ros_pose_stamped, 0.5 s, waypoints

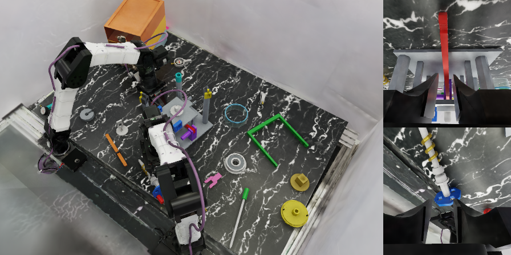R 131 -61 93, -8 15 -99, 78 -61 -15, 38. L 367 120 62, -2 -22 -98, 99 -14 1, 24. Camera -167 -423 1105, 42 31 -85, 60 -80 1
right_pose: {position: {x: 0.1313, y: -0.0610, z: 0.0927}, orientation: {x: -0.897, y: -0.435, z: 0.002, w: 0.085}}
right_gripper: {position: 0.0379}
left_pose: {position: {x: 0.3668, y: 0.1199, z: 0.0624}, orientation: {x: 0.751, y: 0.651, z: -0.080, w: 0.075}}
left_gripper: {position: 0.0237}

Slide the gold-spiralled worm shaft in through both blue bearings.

right_pose: {position: {x: 0.1079, y: -0.0691, z: 0.0932}, orientation: {x: -0.807, y: -0.584, z: 0.073, w: -0.050}}
right_gripper: {position: 0.0385}
left_pose: {position: {x: 0.3669, y: 0.1199, z: 0.0625}, orientation: {x: 0.751, y: 0.651, z: -0.080, w: 0.075}}
left_gripper: {position: 0.0238}
